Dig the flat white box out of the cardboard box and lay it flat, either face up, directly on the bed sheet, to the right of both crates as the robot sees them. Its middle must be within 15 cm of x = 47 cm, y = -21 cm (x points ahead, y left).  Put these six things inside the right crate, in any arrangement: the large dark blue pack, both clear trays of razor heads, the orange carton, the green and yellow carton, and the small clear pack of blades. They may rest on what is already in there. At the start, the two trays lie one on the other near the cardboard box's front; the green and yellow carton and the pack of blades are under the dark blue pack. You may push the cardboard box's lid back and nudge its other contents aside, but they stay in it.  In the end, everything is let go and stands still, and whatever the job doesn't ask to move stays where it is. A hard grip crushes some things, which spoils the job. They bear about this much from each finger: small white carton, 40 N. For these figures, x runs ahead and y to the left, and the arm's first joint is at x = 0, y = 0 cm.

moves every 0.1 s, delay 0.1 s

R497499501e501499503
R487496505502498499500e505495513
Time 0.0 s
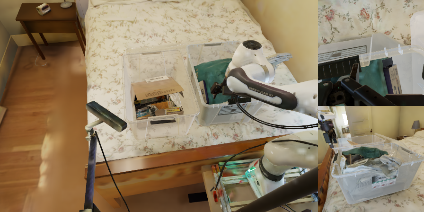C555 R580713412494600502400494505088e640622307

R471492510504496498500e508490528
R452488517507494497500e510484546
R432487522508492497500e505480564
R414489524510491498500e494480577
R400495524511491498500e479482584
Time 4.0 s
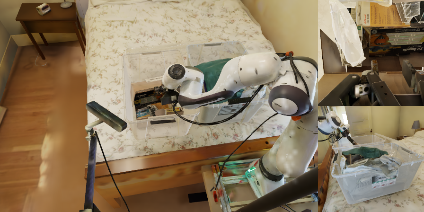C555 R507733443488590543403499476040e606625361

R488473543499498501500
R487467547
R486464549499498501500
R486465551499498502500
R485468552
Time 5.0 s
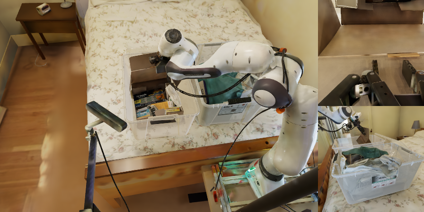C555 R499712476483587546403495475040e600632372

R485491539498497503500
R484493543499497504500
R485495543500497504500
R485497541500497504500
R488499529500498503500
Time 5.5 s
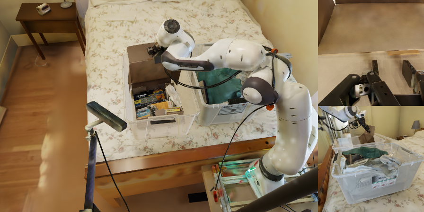C555 R495708490480586547404492474040e596640380

R490500525500498503500
R491501522500498503500
R492500521500497503500
R493500521501497503500
R494500519500497503500
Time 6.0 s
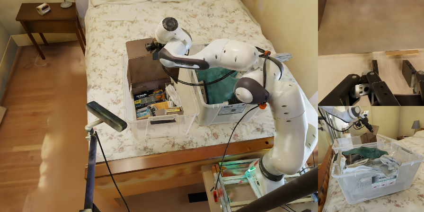C555 R492708498479584550404491474040e593646385

R495500515500498503500
R495500514500498503500
R496500513500497503500
R496500514501497503500
R496500515501497503500
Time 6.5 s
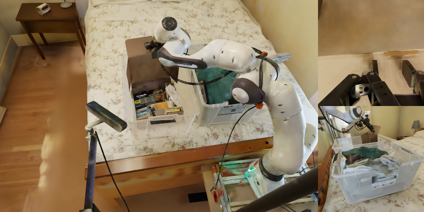C555 R490709501478583551404491474040e591649387

R497500513500498503500
R498499511500498503500
R498499509500498502500
R499499507499498502500
R499499506499498502500
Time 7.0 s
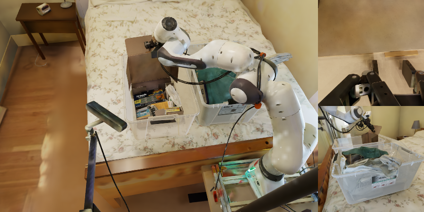C555 R490709504477582552404490473040e591651388

R500499506499498502500
R500499505499498502500
R500499504
R500499502
hold
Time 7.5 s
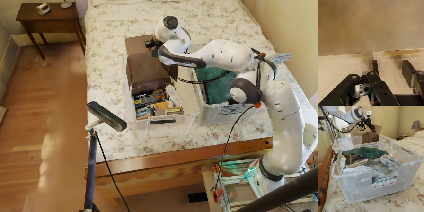C555 R490709505475582551405488472040e591651389

R499500498
R499500498
R499500498
hold
hold
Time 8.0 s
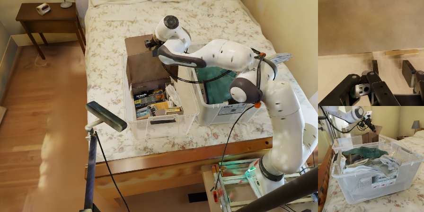C555 R490709505474582551405488472040e591652389

hold
R501502485496499498517
R503504471492497496517
R505506457488496494515
R510505448486496493505
R514503444485496492500
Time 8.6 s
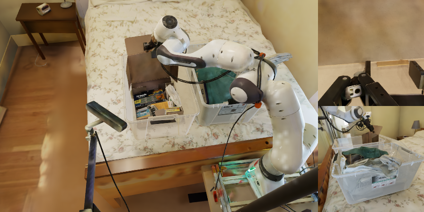C555 R487711499474586545406488470058e591651388

R517503442485495491500
R519503441484495491500
R519504442484495491500
R519508443484496491500
R519510444484496491500
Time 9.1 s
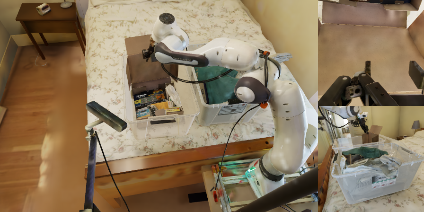C555 R488712480479594526407489465057e593646385

R518512445485496491500
R517516447485495491500
R516520448485495491500
R516522450485496491500
R515526453485496491500
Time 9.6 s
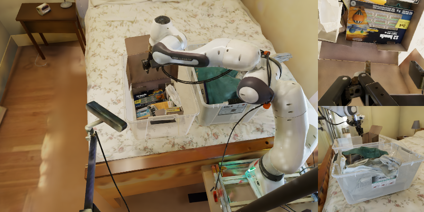C555 R490718462486599507408490461057e593644383

R514529457485496491500
R512532460485496492500
R511536465486497492500
R510539468487498492500
R510540471488498492500
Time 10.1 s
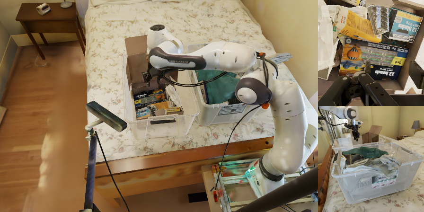C555 R492730447495599488410490457057e591647384

R509541475489499493500
R509539479490500494500
R508534483491500494500
R508523488493500495500
R507517491494500495500
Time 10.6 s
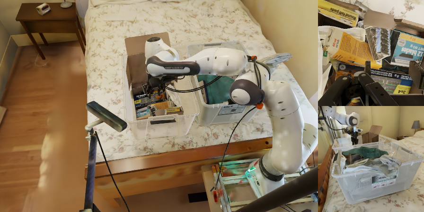C555 R493745438501597476410490457057e588653387

R506513493495501496500
R506512493496501496500
R506511494496501496500
R506510494497500496500
R506506496497501497500
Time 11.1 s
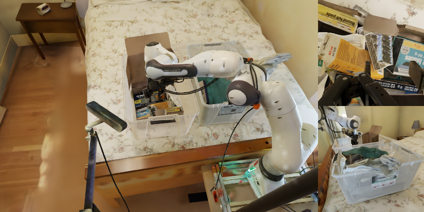C555 R493752436503596472410490457057e587656388

R506505496497501497500
R506504496497501497500
R506505495497500497500
R506506495497500496500
R506504496498500496500
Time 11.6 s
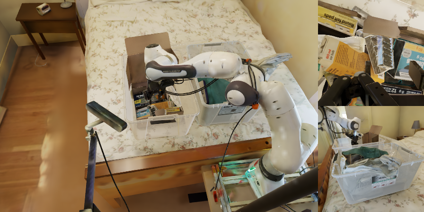C555 R494754435504595470410490457057e586658389

R505502497498501497500
R505500498499501497500
R505498498499501497500
R505498498499501497500
R505498498499501497500
